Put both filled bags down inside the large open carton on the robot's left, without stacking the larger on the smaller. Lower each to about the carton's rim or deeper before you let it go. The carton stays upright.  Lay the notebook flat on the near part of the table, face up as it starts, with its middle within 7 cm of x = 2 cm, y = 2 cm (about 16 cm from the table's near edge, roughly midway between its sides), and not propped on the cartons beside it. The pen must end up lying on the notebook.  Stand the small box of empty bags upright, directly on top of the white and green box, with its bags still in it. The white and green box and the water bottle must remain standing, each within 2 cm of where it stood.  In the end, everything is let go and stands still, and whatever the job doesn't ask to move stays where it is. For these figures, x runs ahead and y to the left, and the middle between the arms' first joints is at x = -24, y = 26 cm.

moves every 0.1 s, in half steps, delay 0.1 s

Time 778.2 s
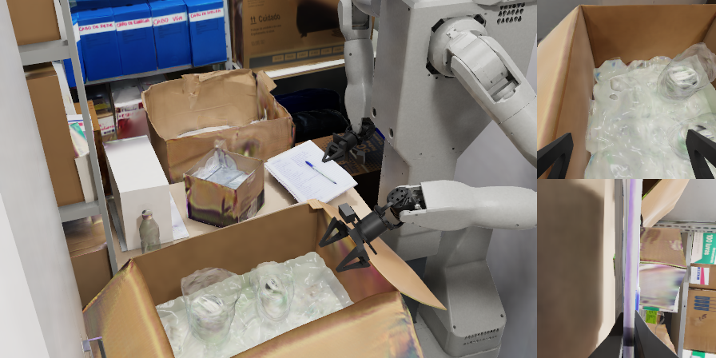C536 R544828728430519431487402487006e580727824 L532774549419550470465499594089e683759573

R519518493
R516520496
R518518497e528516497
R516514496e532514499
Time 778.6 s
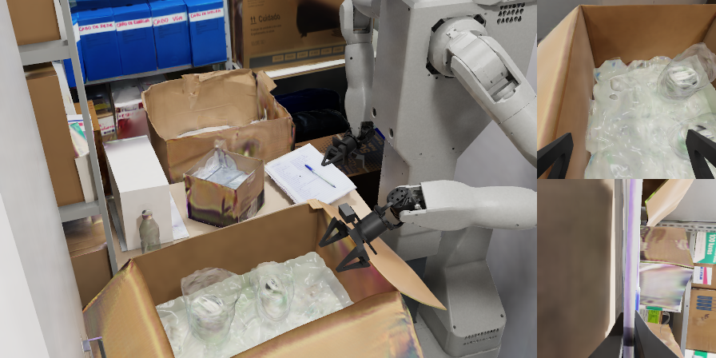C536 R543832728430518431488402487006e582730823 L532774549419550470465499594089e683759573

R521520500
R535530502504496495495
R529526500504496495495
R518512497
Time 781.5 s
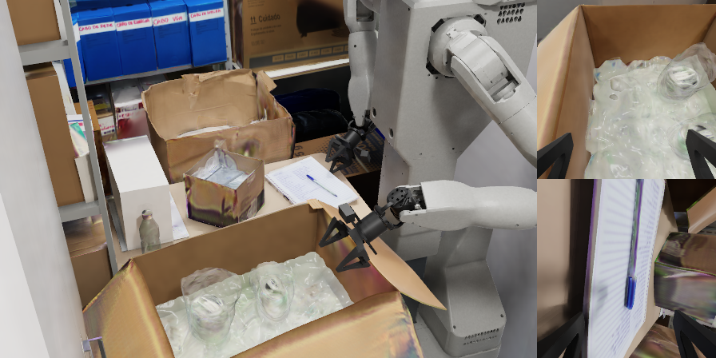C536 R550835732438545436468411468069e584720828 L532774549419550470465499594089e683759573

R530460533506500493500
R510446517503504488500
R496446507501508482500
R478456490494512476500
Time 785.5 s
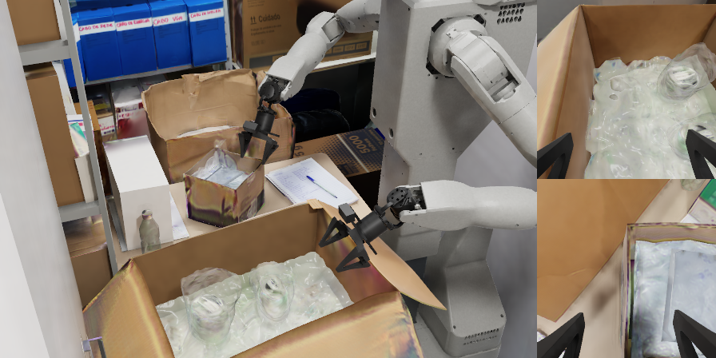C536 R483793680471580448410497544069e550744804 L532774549419550470465499594089e683759573

R509508490500500492500e480486498
R507502496
R492492500
R504502501
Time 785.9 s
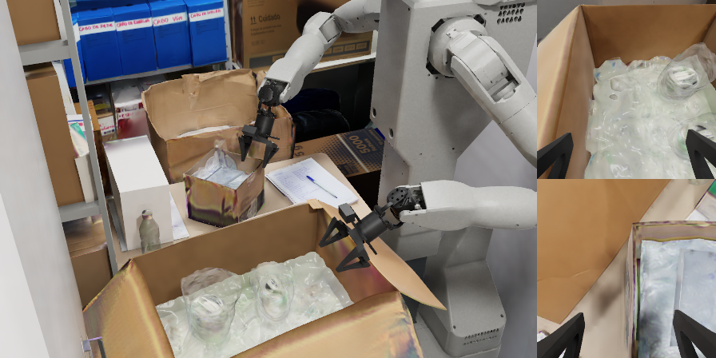C536 R484795678474582448411499545069e548743802 L532774549419550470465499594089e683759573

R510506501
R508504502
R504504501
R504504501
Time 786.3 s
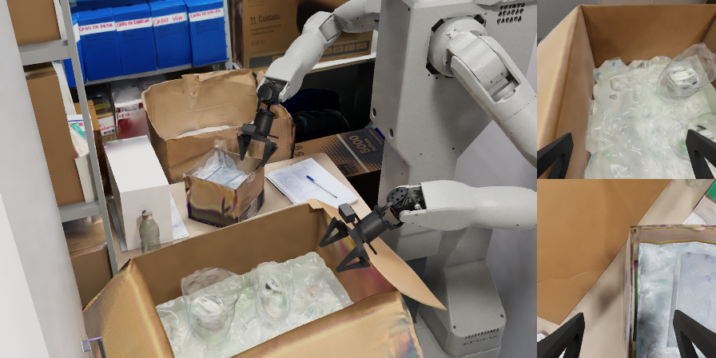C536 R484795678474581448410500545069e548743803 L532774549419550470465499594089e683759573

hold
hold
hold
R498510501500500500462
R495522505500502500462
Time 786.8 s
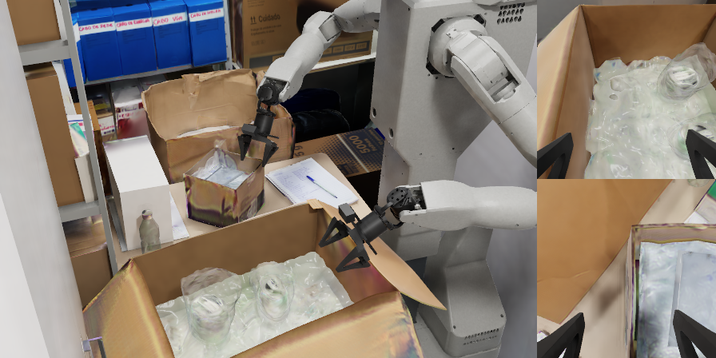C536 R484795678474581448410500544063e548743803 L532774549419550470465499594089e683759573

R493536504500504500476
R492540500e489498495
R499532498e484490498
R497522495
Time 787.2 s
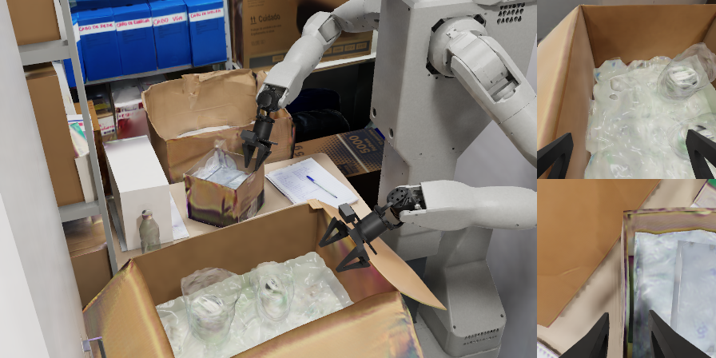C536 R485803680475582449411501546031e548743803 L532774549419550470465499594089e683759573

R477506492
R484512491
R495514496e487494496
R502512492e485490496
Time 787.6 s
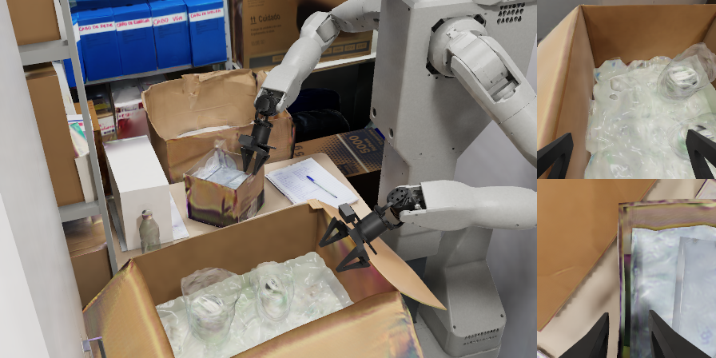C536 R482806679473582449411500546031e546742802 L532774549419550470465499594089e683759573

R500510494
R481500495
R487508494
R493514496
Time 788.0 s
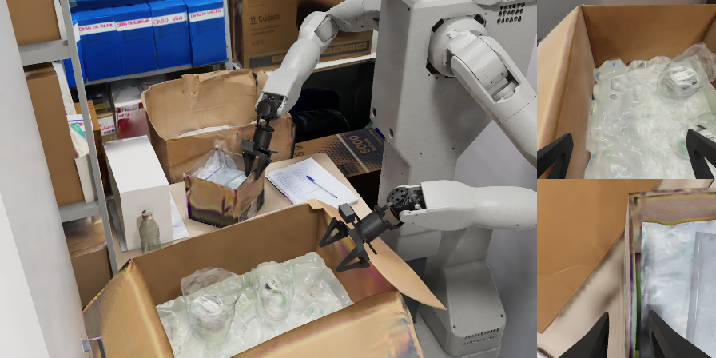C536 R483809679474582449411501546031e545742801 L532774549419550470465499594089e683759573

R498512493e487494494
R502506494e487492496
R495494496
R487488496
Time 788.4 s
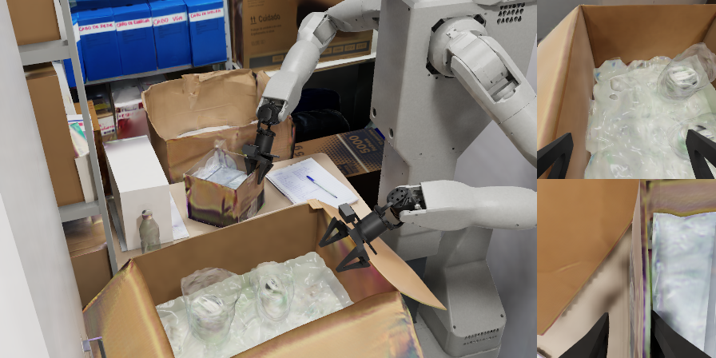C536 R485812678476582449411502545031e544742800 L532774549419550470465499594089e683759573

R493494496
R497496497
hold
hold
hold
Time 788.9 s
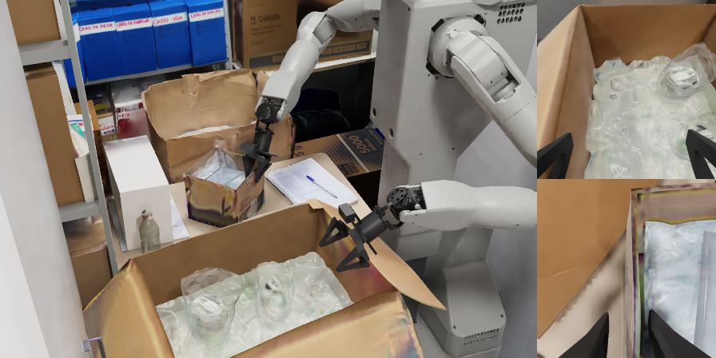C536 R483811677475582448411501546031e543742800 L532774549419550470465499594089e683759573

hold
hold
hold
R500500500500500500469
R500500500500500500469
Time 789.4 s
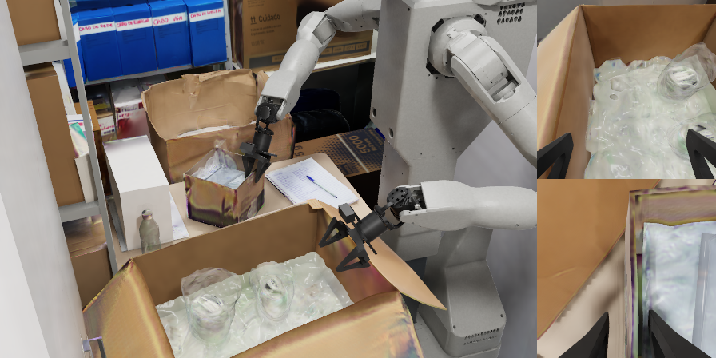C536 R483811677474582448411501546024e543742800 L532774549419550470465499594089e683759573

R500500500500500500483
R502500501500500500494
R502500501501500498494
R502502501501500498494
R500482500
R500462500
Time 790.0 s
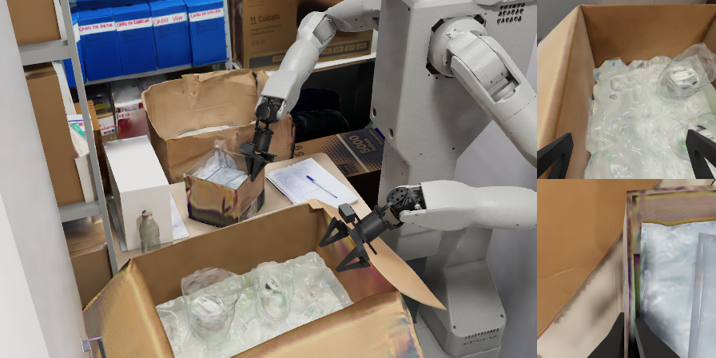C536 R483811677474582449411501546007e543741800 L532774549419550470465499594089e683759573

R497432503
R494402498499498504494
R487384502498492508494
R485380508498488508494e478432527
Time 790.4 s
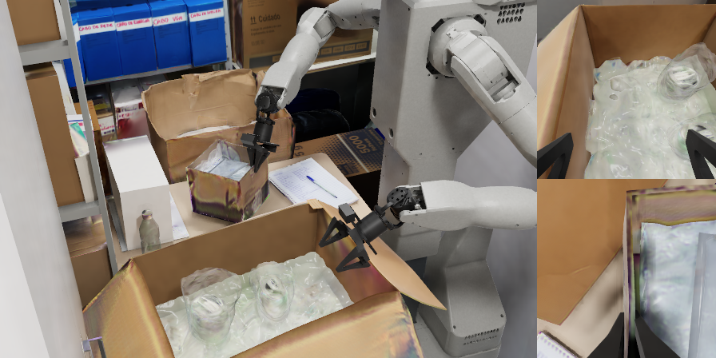C536 R485802678478584450411504545007e542739802 L532774549419550470465499594089e683759573

R489382516498484506494e479422531
R490378520500480506494
R488372520498478508494
R486378519500478508494
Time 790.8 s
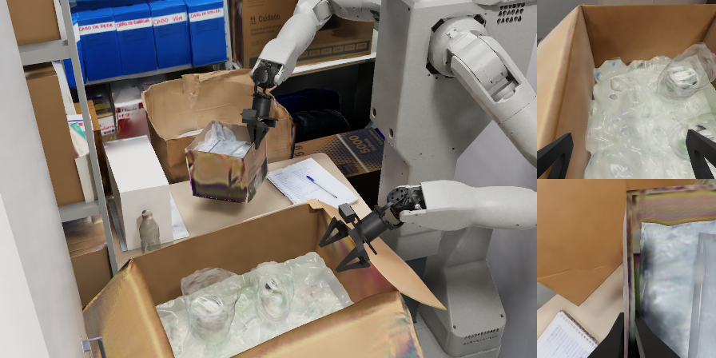C536 R486779680485583446405504532007e539725808 L532774549419550470465499594089e683759573

R492382521500478506494
R492382521498478506494
R491380518498478508494
R489382518498480508494
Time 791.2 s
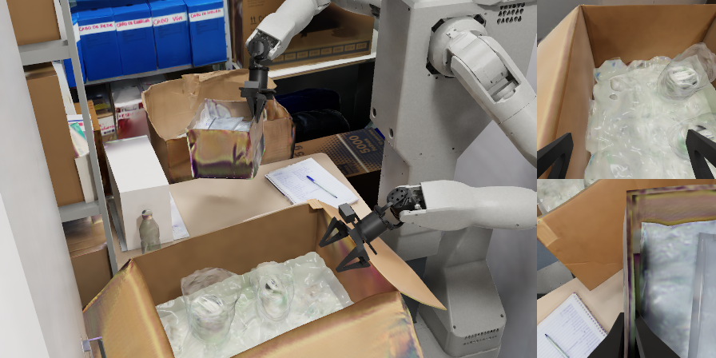C536 R487761683494583444402505518007e538715811 L532774549419550470465499594089e683759573

R489422509498488508494e495458509
R489464503498498506494e496476505
R492490500
R494490498
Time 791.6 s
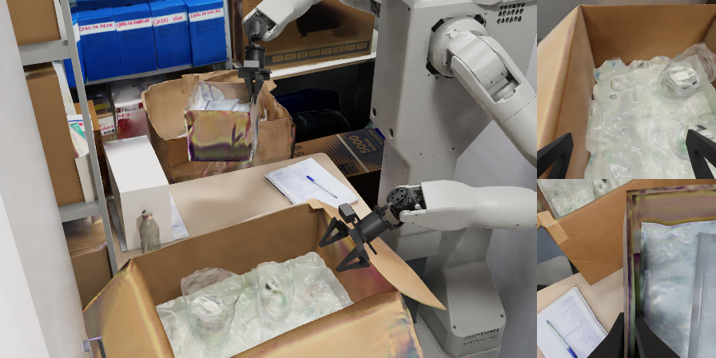C536 R485746686496582443400501509007e536707813 L532774549419550470465499594089e683759573

R499496498
R499494498
R496494499
R498494499
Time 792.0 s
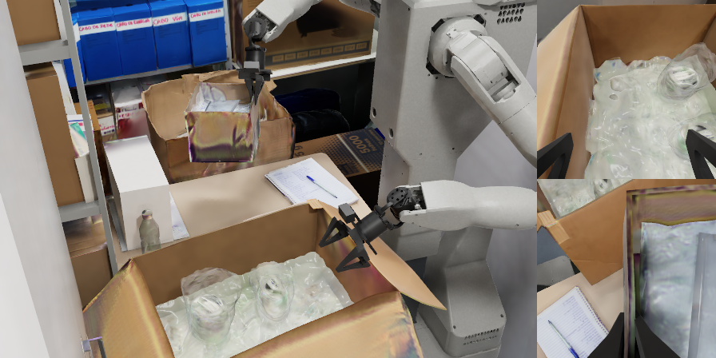C536 R485747686497582443400503509007e537707813 L532774548419550470465499594089e683759573

R499496498
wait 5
R487500501500496500494
R475500501500492500494
R452500499500488500494
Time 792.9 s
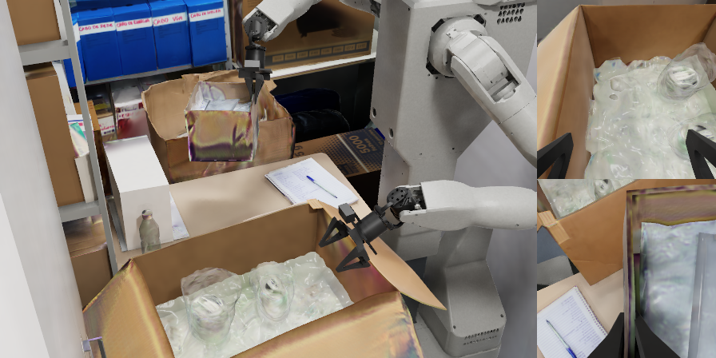C536 R485746686498582443400502506007e536707812 L532774548419550470465499594089e683759573

R429504501501486502494
R428500498499484502494
R431498495498484501494
R430498497500484500494
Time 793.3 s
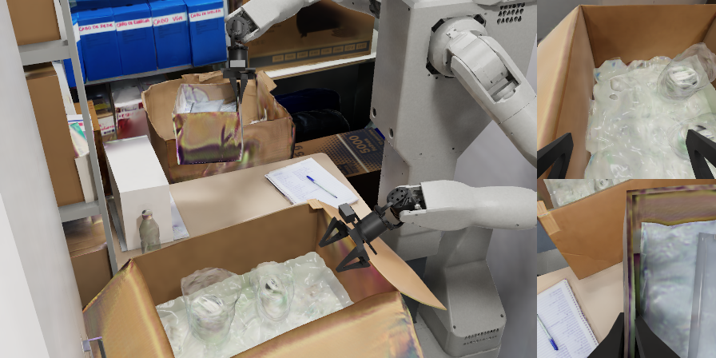C536 R473746687503582443400501496007e531707808 L532774548419550470465499594089e683759573

R432500497500482500494
R431500495500484500494
R431498495500484500494
R431500495500486500494
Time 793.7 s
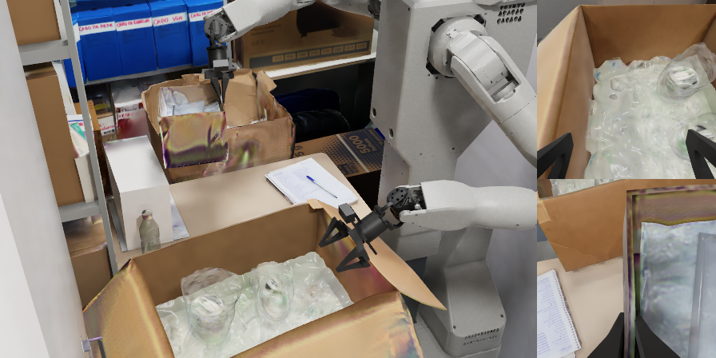C536 R460746687511582444401501483007e523708801 L532774548419550470465499594089e683759573

R431498493498486499494
R432498491498488499494
R432500489501490498494
R433500485501494498494
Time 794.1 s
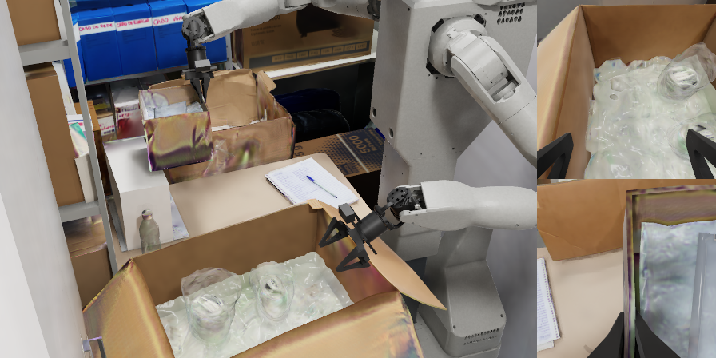C536 R447747687516582445404500473007e516708792 L532774548419550470465499594089e683759573

R437500482500496500494
R437500482
R437500482
R437500482
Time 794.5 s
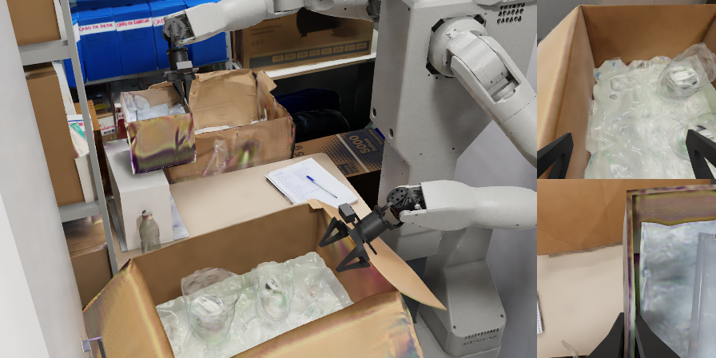C536 R434747685517582446404500471007e509708783 L532774548419550470465499594089e683759573

R443500480
R461498483
R471506485
R474510490
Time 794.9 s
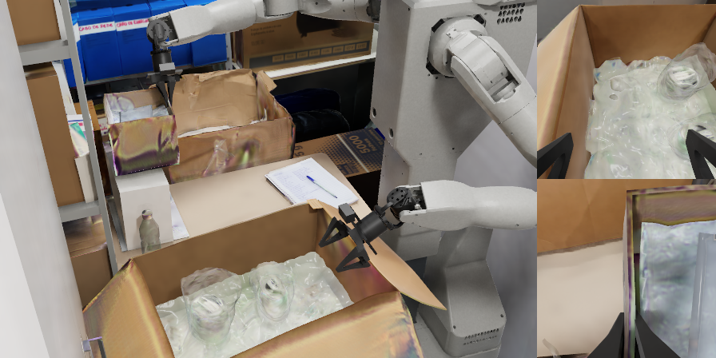C536 R423747683516582445404500471007e504708773 L532774548419550470465499594089e683759573

R477512492
R482510491
R491510493
R497512497
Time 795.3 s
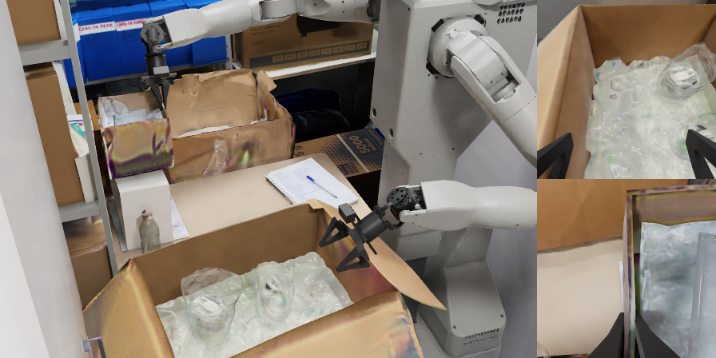C536 R419749682516582445404500471007e502708769 L532774548419550470465499594089e683759573

R501516498
R501520498
R501524498
R501520498
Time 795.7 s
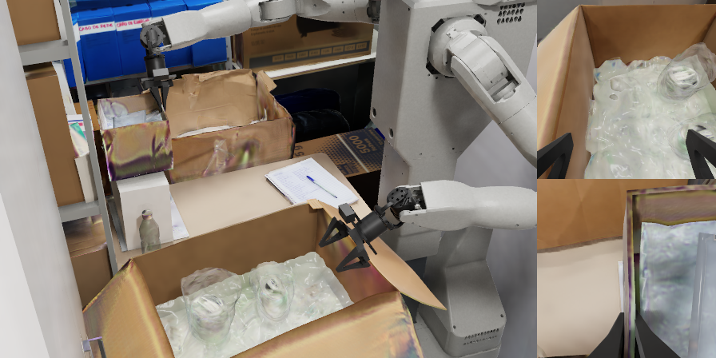C536 R419751681516582445404499470007e502709768 L532774548419550470465499594089e683759573

R502512499
R502506499
hold
hold
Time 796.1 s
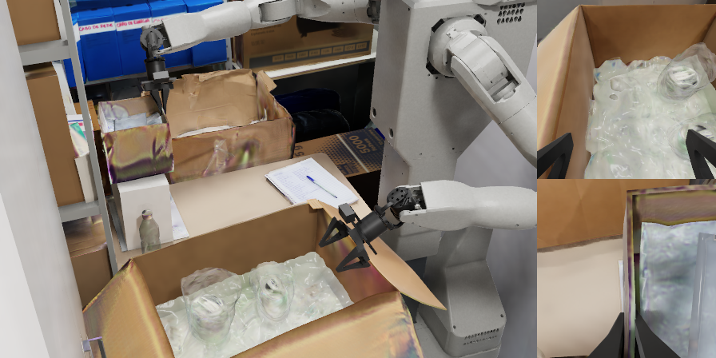C536 R419753682517582446404500471007e502710768 L532774548419550470465499594089e683759573

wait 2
R500496500501500498534
R499488502501498498534
R498470506501498498526
R499458510501500498506
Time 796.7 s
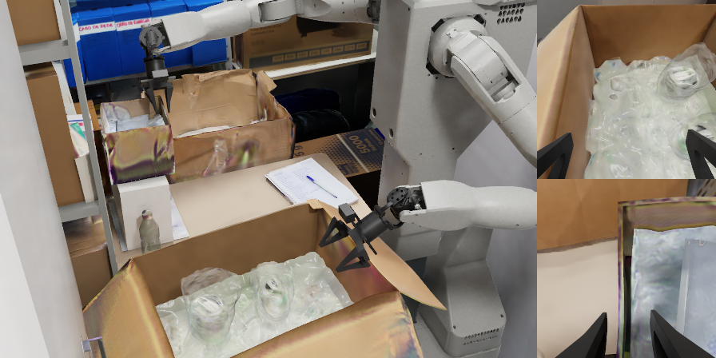C536 R418751681517582445405500470036e501709768 L532774548419550470465499594089e683759573

R506448516499502498500
R510440522497504497500
R527440529493508496500
R538444536489514495500
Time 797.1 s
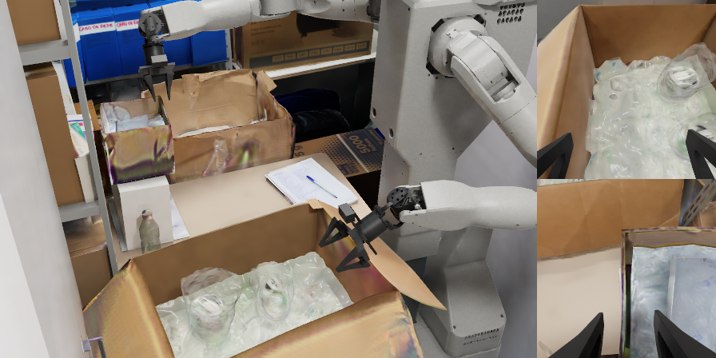C536 R419739681517579442404499471039e502705771 L532774548419550470465499594089e683759573

R545452540487514494500
R544456542487514494500
R529488531495508495500
R515514519504502495500
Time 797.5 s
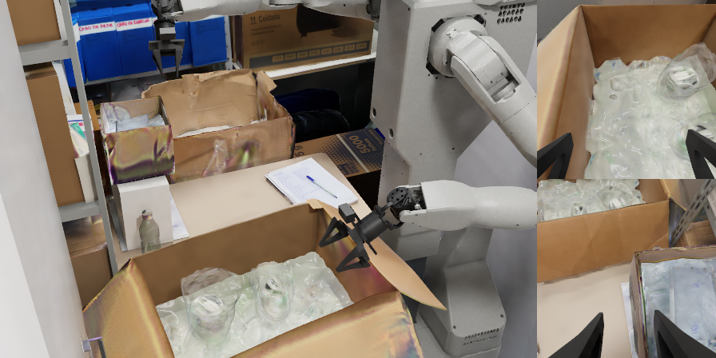C536 R426724687512572432402497480039e507703782 L532774548419550470465499594089e683759573

R504520507
R504516499
R504514499
R506514502
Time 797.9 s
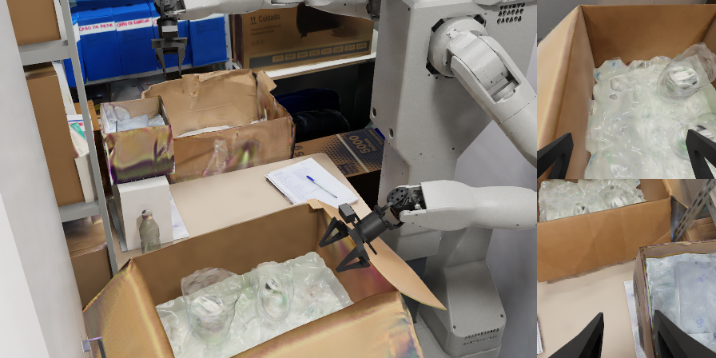C536 R427724688512572432402498480039e509703785 L532774548419550470465499594089e683759573

R504512501
R501508502
R501504502
hold
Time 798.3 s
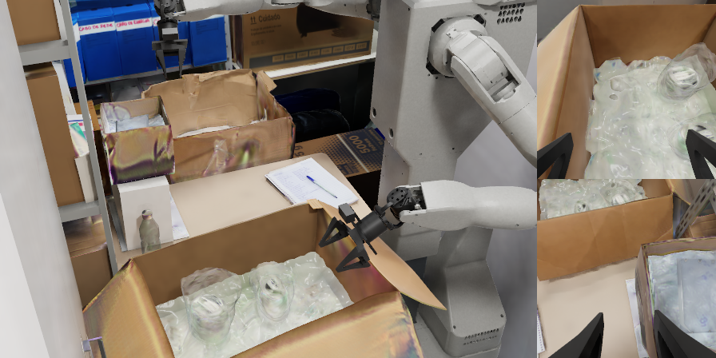C536 R427726689513573433402499480039e509703785 L532774548419550470465499594089e683759573

hold
hold
hold
hold
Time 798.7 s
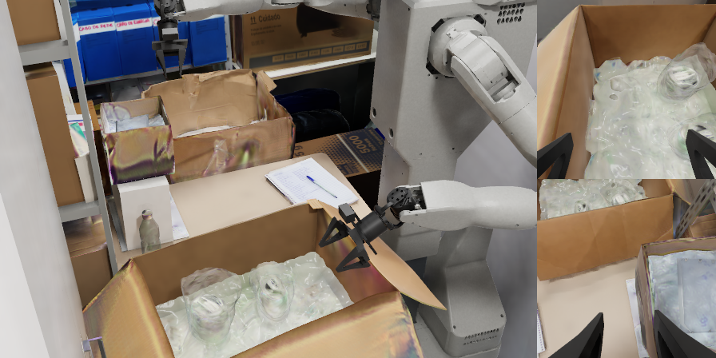C536 R427726689513573433402499480039e509703785 L532774548419550470465499594089e683759573

hold
hold
hold
hold
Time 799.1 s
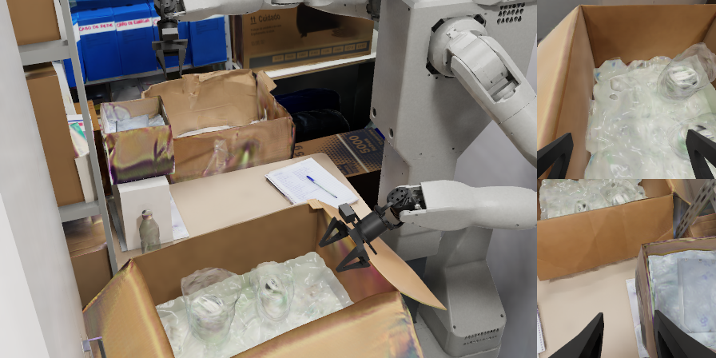C536 R427726689513573433402500480039e509703785 L532774548419550470465499594089e683759573

hold
hold
hold
hold
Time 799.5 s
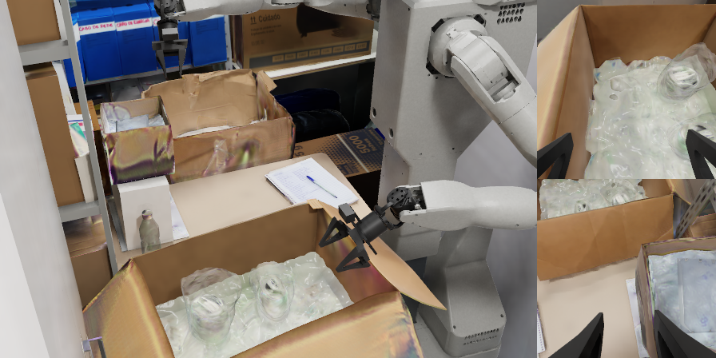C536 R427726689513573433402500480039e509703785 L532774548419550470465499594089e683759573

done
